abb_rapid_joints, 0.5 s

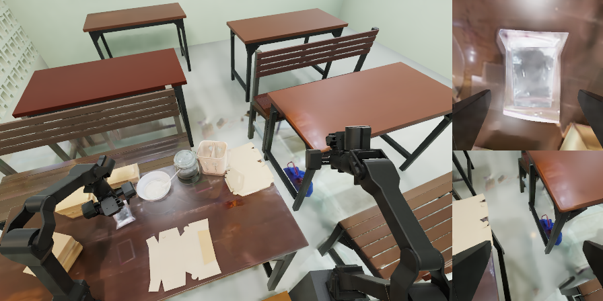R joints -1 70 74 -44 0 1, 354 -407 275, 76 -1 -65, -2 -100 -1, 86. L joints -4 106 76 -60 0 146, 336 379 54, 0 0 -100, -51 86 0, 81. Camera -111 -55 854, 67 -2 -75, -6 -100 -3
T_ROB_R: MoveAbsJ [-1.4,70.4,73.6,-43.7,-0.4,0.5], vmax, fine, tool0;
T_ROB_R: g_MoveTo 86.0;
T_ROB_L: MoveAbsJ [-3.6,106.4,76.3,-60.0,0.4,146.1], vmax, fine, tool0;
T_ROB_L: g_MoveTo 80.6;

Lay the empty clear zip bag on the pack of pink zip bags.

T_ROB_L: MoveAbsJ [-3.6,105.2,80.0,-64.9,0.4,146.1], vmax, fine, tool0;
T_ROB_L: g_MoveTo 85.9;
